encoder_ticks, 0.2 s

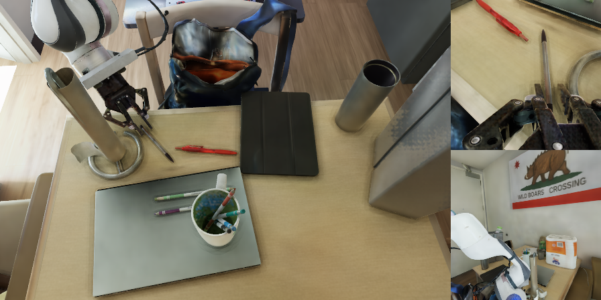R joints -40 47 9 -107 81 138 33, 602 -211 15, 60 49 -64, 63 -78 -1, 24. Camera 1013 -17 667, -45 2 -89, 6 100 -1
1596,2588,2149,827,2966,3618,2427,24

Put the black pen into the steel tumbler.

1597,2586,2148,824,2964,3619,2429,22
